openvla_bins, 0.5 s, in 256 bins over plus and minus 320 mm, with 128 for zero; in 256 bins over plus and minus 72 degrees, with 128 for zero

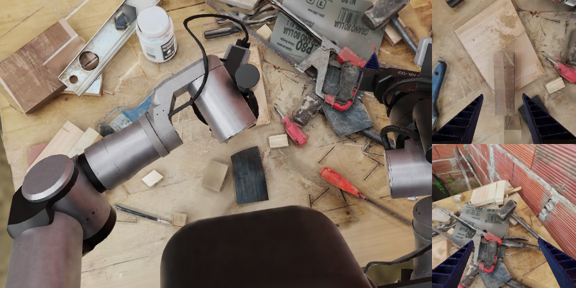R 324 -142 920, 12 -67 73, 99 15 -3, 103. L 21 -67 1070, 9 -4 100, 95 32 -7, 63. Camera 1117, 0 -21 -98

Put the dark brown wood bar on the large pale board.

128 128 128 128 128 128 255 129 128 142 128 128 128 157
